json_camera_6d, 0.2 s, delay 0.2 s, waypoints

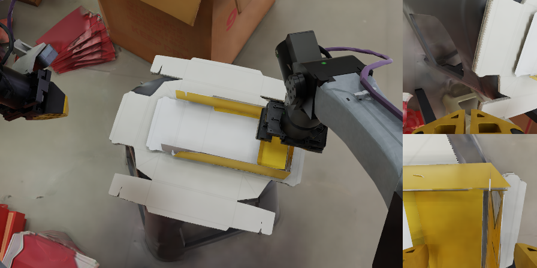R 158 8 693, 0 31 95, 97 21 -7, 59. L -254 -43 670, 51 30 80, 86 -20 -47, 0. Camera 700, 0 -34 -94
{"right": {"position": [0.158, 0.008, 0.693], "rotation": [0.223, -0.928, 0.299, 0.975, 0.212, -0.067], "gripper": 0.059}, "left": {"position": [-0.254, -0.043, 0.670], "rotation": [-0.020, -0.931, 0.365, 0.859, -0.202, -0.470], "gripper": 0.000}}

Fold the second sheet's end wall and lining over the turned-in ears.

{"right": {"position": [0.158, 0.023, 0.709], "rotation": [0.230, -0.914, 0.335, 0.973, 0.215, -0.084], "gripper": 0.060}, "left": {"position": [-0.254, -0.044, 0.670], "rotation": [-0.020, -0.931, 0.365, 0.859, -0.202, -0.470], "gripper": 0.000}}
